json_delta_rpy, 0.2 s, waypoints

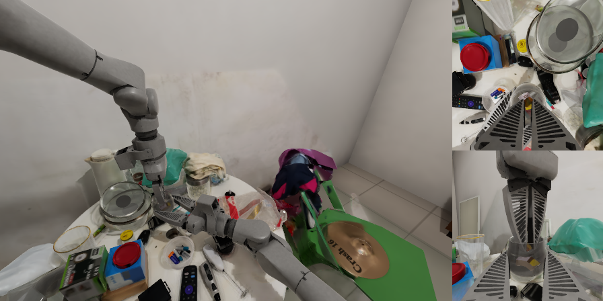R 506 243 152, 37 93 0, 93 -37 0, 69. L 508 248 181, 0 0 -100, 98 22 0, 13. Base. Camera 42 23 642, 87 0 -50, 0 -100 -1

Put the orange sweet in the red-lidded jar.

{"right": {"position": {"x": 0.1, "y": -0.1, "z": -0.4}, "rotation": {"roll": 0.1, "pitch": 0.2, "yaw": -0.1}, "grip": 0.24}, "left": {"position": {"x": -0.2, "y": -1.9, "z": -1.4}, "rotation": {"roll": -0.3, "pitch": 0.2, "yaw": 0.0}, "grip": 0.22}}
